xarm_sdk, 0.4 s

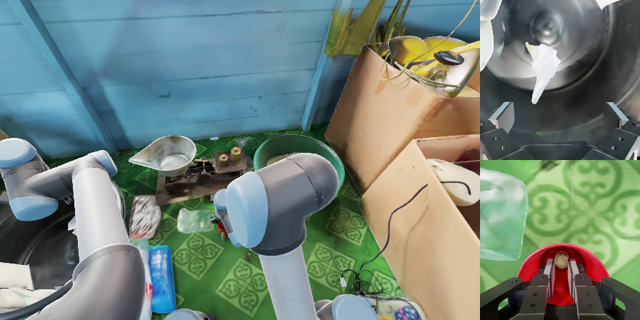R 414 111 68, 19 4 -98, 20 -98 0, 15. L 376 678 362, 15 31 -94, 5 94 33, 85. Camera -43 71 1008, 66 -4 -75, -4 -100 1
right.set_servo_cartesian([413.9, 110.5, 67.5, 179.9, -10.9, 11.8])
right.set_gripper_position(147)
left.set_servo_cartesian([376.1, 678.4, 361.7, 160.8, 7.0, 174.2])
left.set_gripper_position(847)

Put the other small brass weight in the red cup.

right.set_servo_cartesian([414.2, 110.3, 95.3, 179.8, -10.9, 11.8])
right.set_gripper_position(146)
left.set_gripper_position(849)
